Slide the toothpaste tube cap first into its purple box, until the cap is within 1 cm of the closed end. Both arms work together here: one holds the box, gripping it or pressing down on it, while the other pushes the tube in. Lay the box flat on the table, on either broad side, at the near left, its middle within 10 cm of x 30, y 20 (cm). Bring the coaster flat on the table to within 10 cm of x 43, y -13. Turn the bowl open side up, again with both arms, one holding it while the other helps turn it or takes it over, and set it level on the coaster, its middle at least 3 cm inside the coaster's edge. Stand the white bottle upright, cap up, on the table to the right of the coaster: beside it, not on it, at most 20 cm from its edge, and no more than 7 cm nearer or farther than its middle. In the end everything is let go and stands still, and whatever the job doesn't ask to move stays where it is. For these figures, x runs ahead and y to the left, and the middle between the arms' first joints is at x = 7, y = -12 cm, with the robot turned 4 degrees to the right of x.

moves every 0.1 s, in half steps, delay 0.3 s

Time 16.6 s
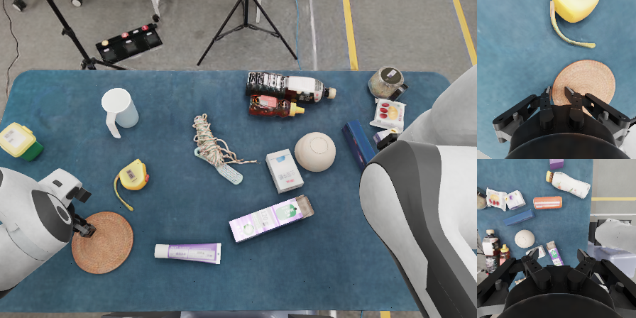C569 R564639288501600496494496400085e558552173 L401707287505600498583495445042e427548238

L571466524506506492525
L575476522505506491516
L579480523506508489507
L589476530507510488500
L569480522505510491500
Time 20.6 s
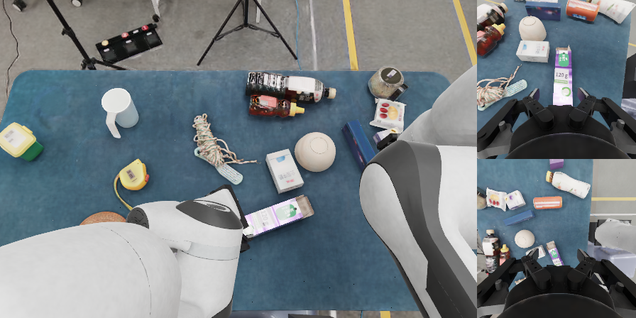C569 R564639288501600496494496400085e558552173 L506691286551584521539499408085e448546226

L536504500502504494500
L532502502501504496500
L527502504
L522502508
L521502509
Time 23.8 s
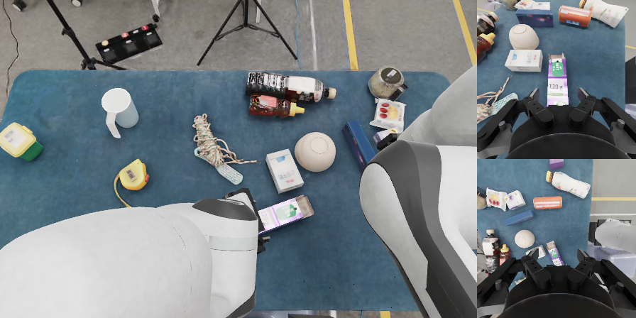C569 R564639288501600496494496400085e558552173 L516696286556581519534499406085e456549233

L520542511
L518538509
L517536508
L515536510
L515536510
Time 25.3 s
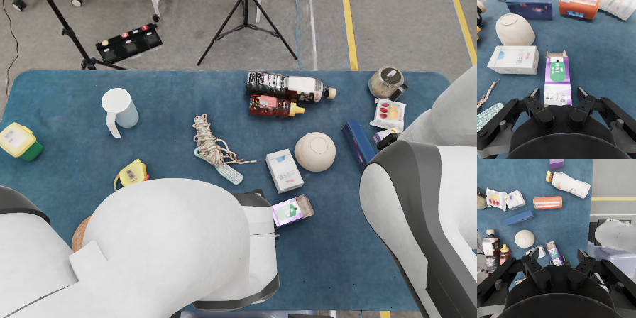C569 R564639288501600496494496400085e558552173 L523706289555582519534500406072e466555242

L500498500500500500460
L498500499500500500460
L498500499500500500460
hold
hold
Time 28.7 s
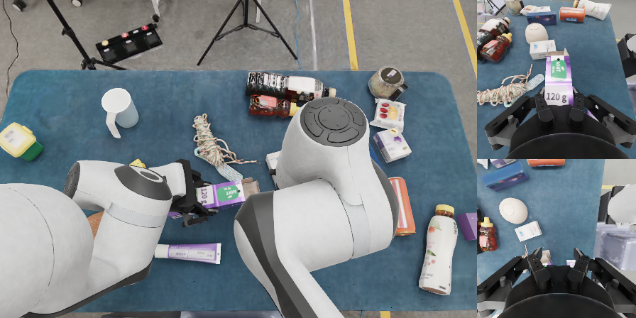C569 R525659287502600497497497400070e557547185 L484687299562578511518500402052e438545227

R431540478 L428472506499504494490
R428542478503504503500 L427474505499508494490
R418546475 L415474506501510496490
R434538477 L433476507500508497490
R432540473 L427478508503508497490
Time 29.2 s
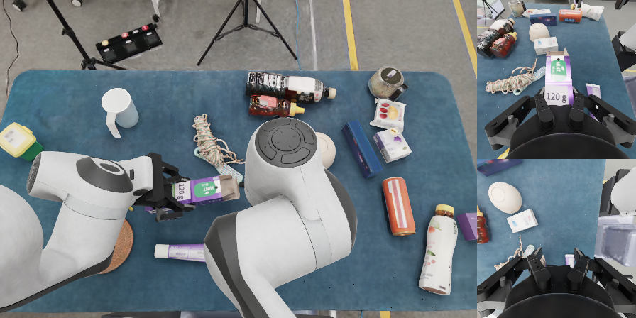C569 R512665284502600498497498400070e555546190 L470685300565576508513499401052e433545225

R430542472 L424480505503510497490
R421548470 L412480504503512497490
R435538476 L429484505501508498490
R433540472 L423490500501510498490
R429542471 L421494493501512498490
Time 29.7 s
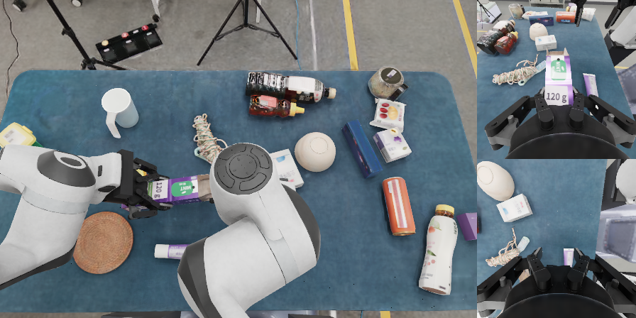C569 R501672280502600500497500400070e552545196 L457683300568573505508499400052e430545225

R420546466 L409496488500514497490
R433536472 L425498494500510500490
R431540470500502503500 L421500490498510499490
R431542470 L419502483498512499490
R428546468 L412502478498514499490
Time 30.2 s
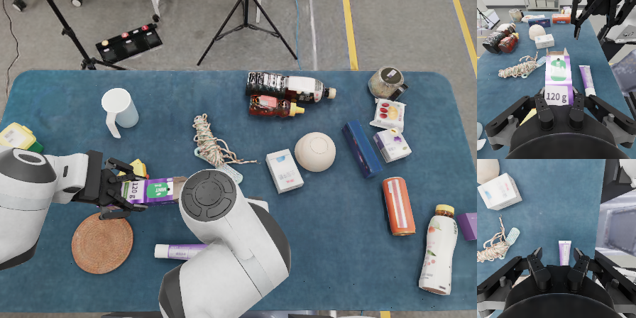C569 R489680273501600499496499400070e549545204 L443681299570571503504500400052e427545226

R440538472 L423502481497512500490
R457526483 L430502482499510502490
R473514496 L440502485499510502490
R483504505 L447500486497510500490
R488500506 L452500487497508500490
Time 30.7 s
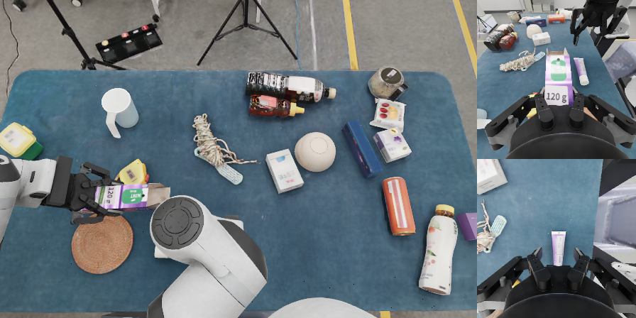C569 R480687267501600499497499400070e545545211 L431682296572569500500501400052e425546229

R491500505 L456500488496508502490
R493500505 L460502489497508503490
R495500503 L466500488497508503490
R496502502 L468500489497506503490
L468498489496506502490
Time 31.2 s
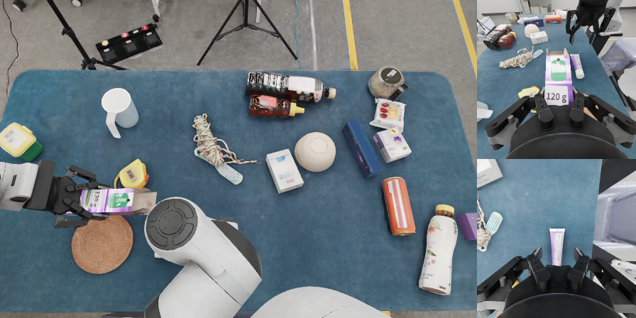C569 R479687268500600499496499400070e545546214 L424682294573569499497501400052e424547232

L468498489497506500490
L472498490496506502490
L478500492497506503490
L482500493497506503490
L487498494497504503490
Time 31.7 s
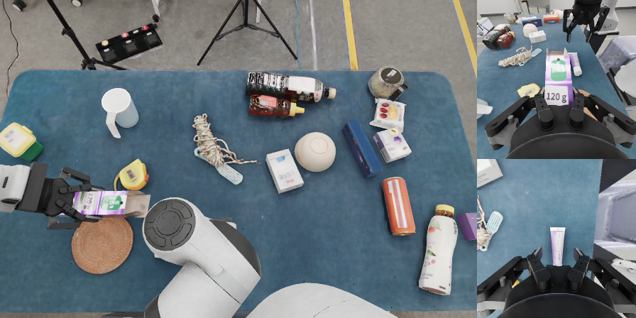C569 R478687268500600500495500400070e544546215 L421682293573568498495501400052e424547234

L487498494
L487496494
L488496496
L494498498
hold
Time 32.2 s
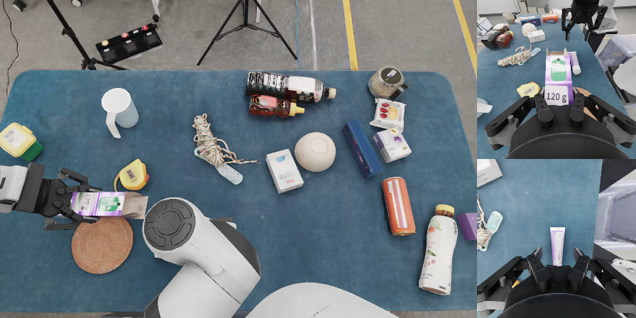C569 R478687268500600499495499400070e544546215 L419682293573569497494501400052e423547234

hold
L504500501
hold
hold
hold
hold
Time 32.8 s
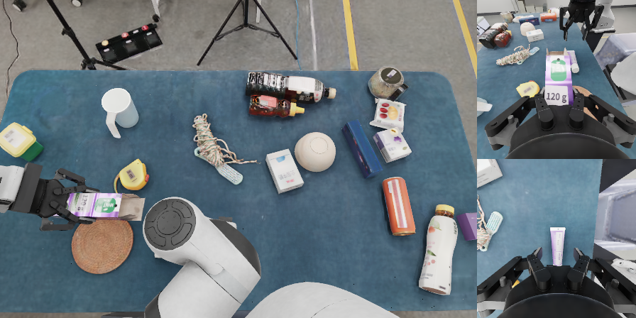C569 R478687268500600499495499400070e544546215 L418682292572569496493501400052e423547234

hold
hold
R497524500
R497550500500498500500
R496574499
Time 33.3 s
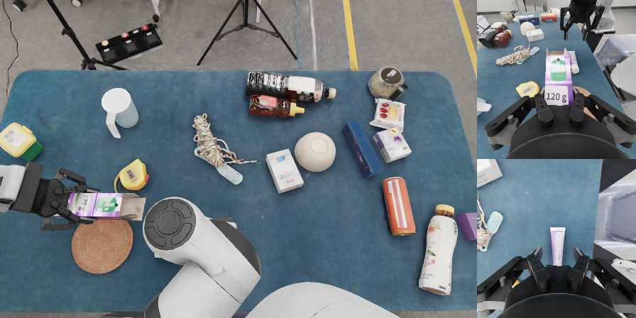C569 R478687268500600499495500400070e544546216 L419682292572569495494500400052e423547234

R497586495
R498576493493502502500
R495566493493502502500
R493554497
R488542498
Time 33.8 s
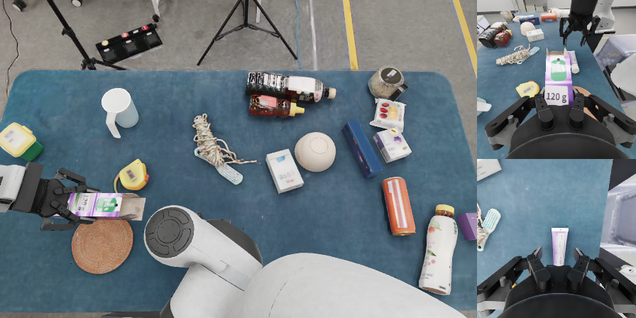C569 R478696268501600502498502400070e542548225 L419682292572569495494500400052e423547234

R487536497
R487526497
R488524498
R490522500
R493524499
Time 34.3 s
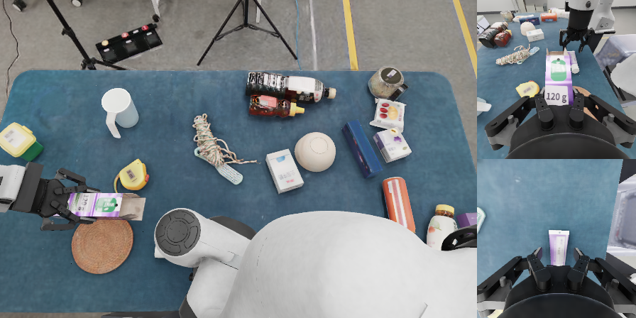C569 R478704268501600500498500400070e540552235 L419682292572569495494500400052e423547234

R493524499
R493520499
R491516498
R490510500
R490506500
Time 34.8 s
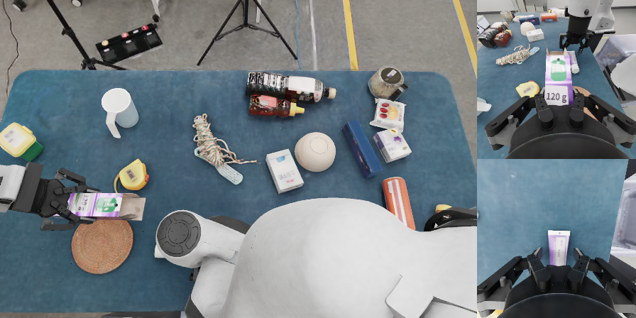C569 R478707268501600500498500400070e538553239 L419682292572569495494500400052e423547234

R492504501
R493504499
R494504501
R496504499
hold
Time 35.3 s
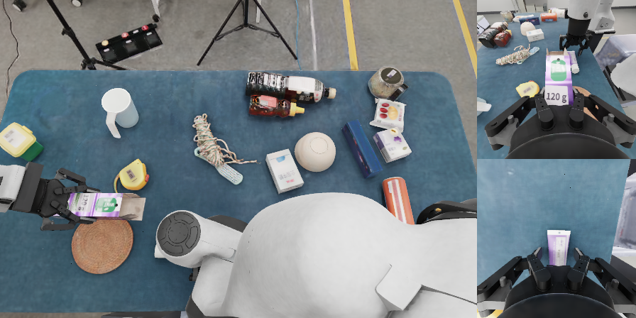C569 R478708268501600500497500400070e538554240 L419682292572569495494500400052e423547234

R500500500500500500460
R500500500500500500460
R500498500500500500460
R500498500500500500460
R500498500500500500460
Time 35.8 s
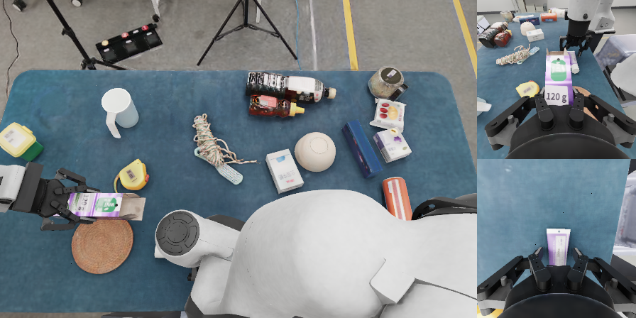C569 R477709268500600499497500400057e537555241 L419682292572569495494500400052e423547234

R501498498500500500460
R501498498500500500460
R501498498500500500460
R501498498
R501498498
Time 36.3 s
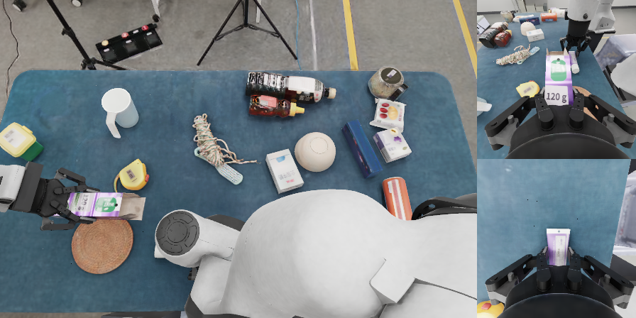C569 R477709268500600500497500400041e538554240 L419682292572569496494500400052e423547234

R501498498
R501498498
R503498500
R503498500
R501498498
R503498500
R502466501
R502434501
R504400514501500496490
R515376530503498490490
R521362550505498484490
R518356563505498481490
R514352573502498481490
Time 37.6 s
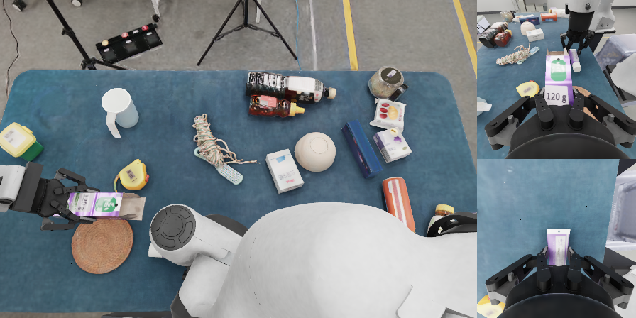C569 R475700268500600497495497400041e540551233 L419682292572569496494500400052e423547234

R508354573499500482490
R504358572497500482490
R502362571494500482490
R488394560494500485490
R478428549494500488490
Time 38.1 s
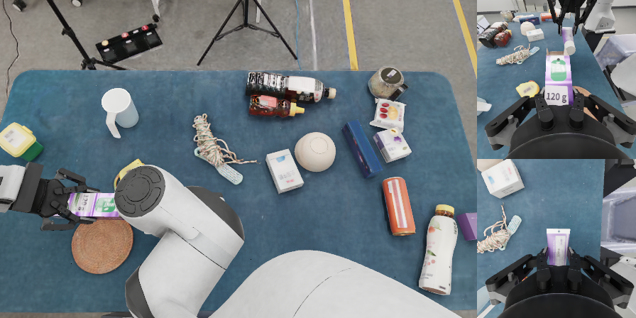C569 R477677279510599501494502400041e545546217 L419682292572569495494500400052e423547234

R478460536495498491490
R476490524493498492490
R475508516494500495490
R474514510495500496490
R475514508
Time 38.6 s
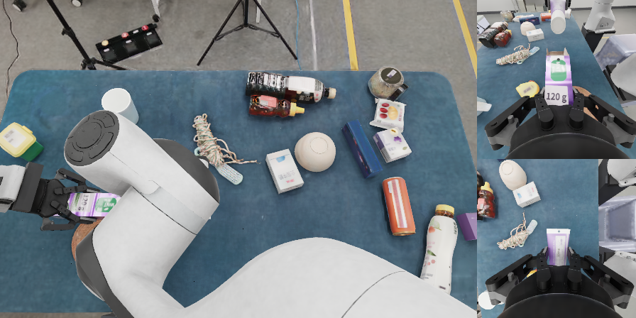C569 R474660288517599500493502400041e545546217 L419682292572569495494500400052e423547234

R477510510
R476508511
R476508511
R477506510
R482504509
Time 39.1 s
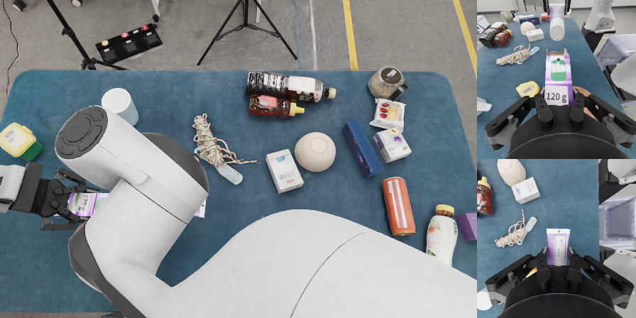C569 R471662289517598499493500400041e544547222 L419682292572569496494500400052e423547234

R488502508
R492500509
R495500509
R497498507
R497500503
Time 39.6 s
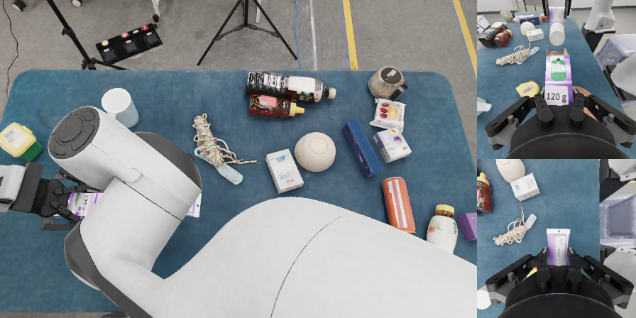C569 R468663289517598499493500400041e543548225 L419682292572569495494500400052e423547234

hold
hold
hold
hold
hold
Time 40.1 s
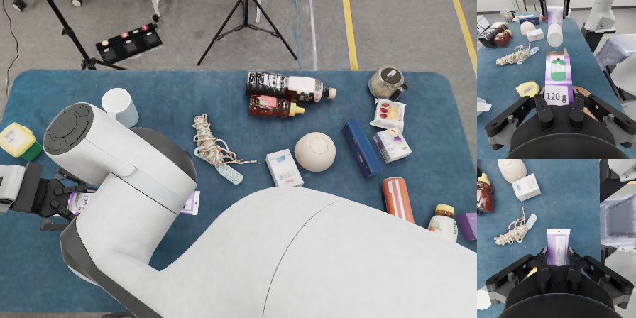C569 R468663290519598498493499400041e543548227 L419682292572569495494500400052e423547234

hold
R504514498501500493490
R504530495500500487490
R503544493498500486490
R499550492497500487490
R498550496498502493490
R498546499
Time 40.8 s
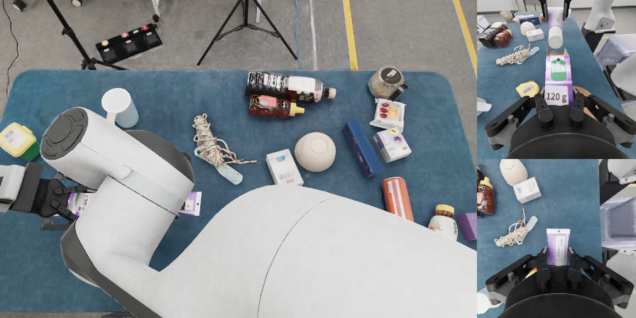C569 R469666289524597499493501400041e542549229 L419682292572569495494500400052e423547234

R499530502
R495516503
R483508505
R473506504
R463508504
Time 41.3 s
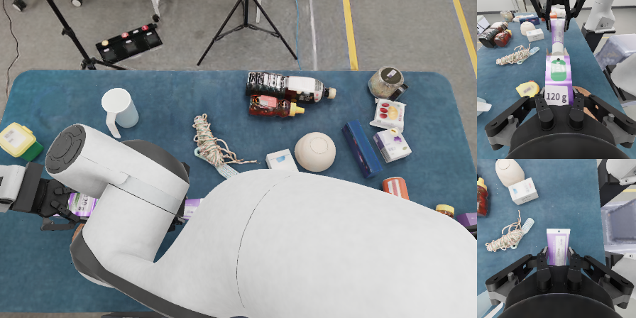C569 R470673288528596498492500400041e540551234 L419682292572569495494500400052e423547234

R459512503
R451514504
R445516505
R442518505
R438518504 L504496498
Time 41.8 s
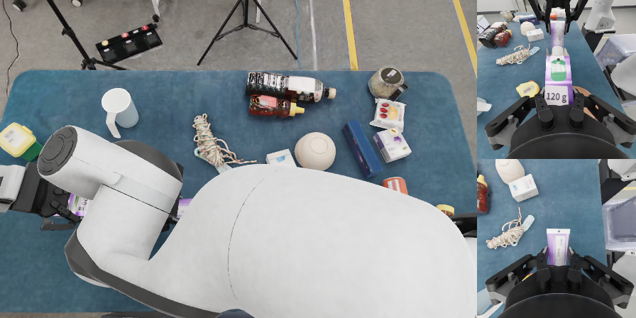C569 R465673288527596499493501400041e538553237 L419682292572569496494500400052e423547234

R433518503496500505490 L508494496
R440516501497500507490 L514492496498502493490
R445516502497500507490 L517490495498502493490
R461514504 L510492498498502493490
R468510505 L506494499
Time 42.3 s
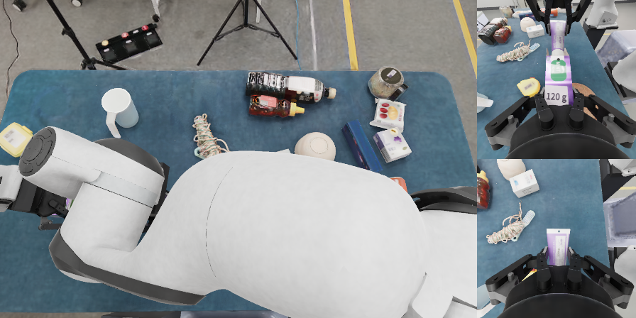C569 R458675289528596499493501400041e535556242 L417683293570571496494501400052e423547234

R472510506 L502494501
R475510503 L500496503
R476510501 L496498505
R480510499 L496498505
R486510499 L496498505
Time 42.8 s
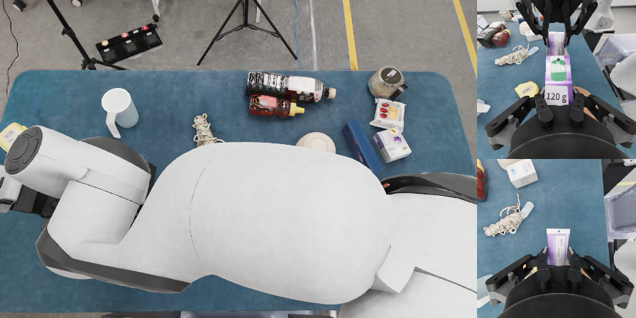C569 R453676289526596499492501400041e532559245 L419682292572569495493500400052e423547234

R490510500 L495500503
R494510498 L496500502
R496510499
R497508497
R498508496
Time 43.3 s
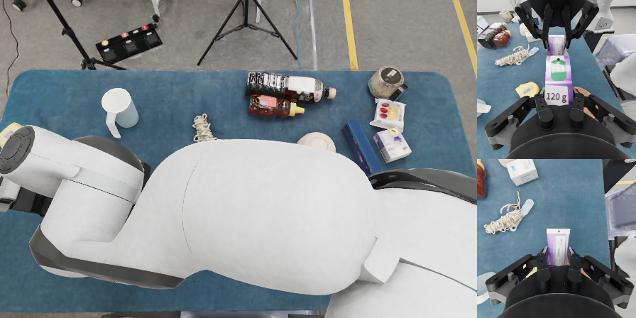C569 R450676290526596499492501400041e531560246 L419682292572569495493500400052e423547234

R500506497
R500504497
L503496503
L503496503
L502498501
